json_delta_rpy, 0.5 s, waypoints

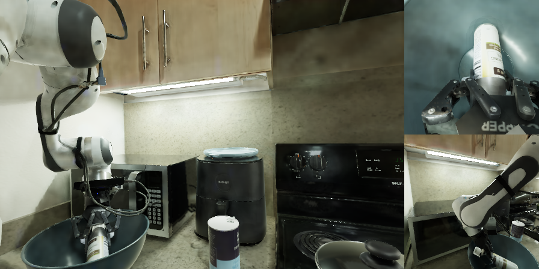R 412 226 67, -36 -42 -83, -77 64 1, 53. Camera 10 -272 391, 92 38 -1, 38 -92 -2

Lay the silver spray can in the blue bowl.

{"arm": {"position": {"x": -2.1, "y": 5.6, "z": -2.7}, "rotation": {"roll": 0.2, "pitch": -0.7, "yaw": 0.1}, "grip": 0.36}}
